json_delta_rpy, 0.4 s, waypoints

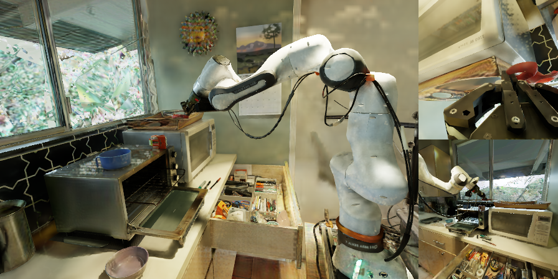R 699 -196 397, 67 -36 -64, 52 85 6, 5. Camera 193 758 508, 37 -90 -22, -93 -37 -5

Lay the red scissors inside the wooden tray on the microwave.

{"arm": {"position": {"x": 121.5, "y": -115.9, "z": 14.3}, "rotation": {"roll": -4.6, "pitch": -0.8, "yaw": 7.2}, "grip": 0.00}}
